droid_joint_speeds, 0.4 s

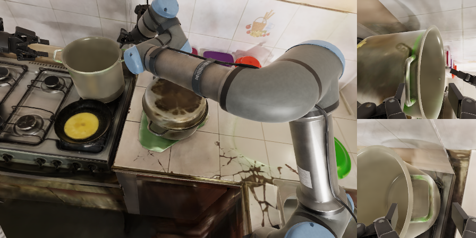R joints -63 -132 -69 -34 96 39, 829 -70 173, 45 35 -82, -8 -90 -42, 70. L joints -74 -149 -43 -99 23 27, 876 248 163, 12 -93 -36, -3 -37 93, 56. Camera 80 3 751, 52 -26 -81, -27 -95 13

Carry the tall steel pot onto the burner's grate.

[0.00, 0.08, 0.02, -0.10, 0.00, 0.00, 0.20, 0.02, 0.03, 0.08, -0.16, 0.01, 0.05, 0.36]
